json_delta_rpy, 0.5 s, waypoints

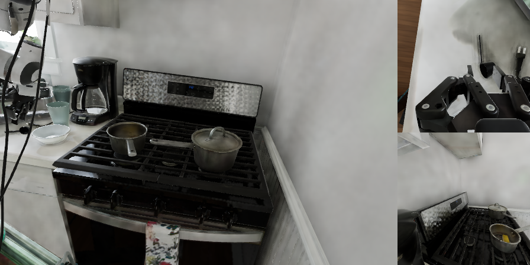R 360 413 78, -13 39 -91, 91 40 4, 39. Camera -107 -603 480, 85 34 -41, 41 -91 10

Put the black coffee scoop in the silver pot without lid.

{"arm": {"position": {"x": -0.6, "y": 13.3, "z": 1.3}, "rotation": {"roll": 3.2, "pitch": 3.2, "yaw": 1.1}}}
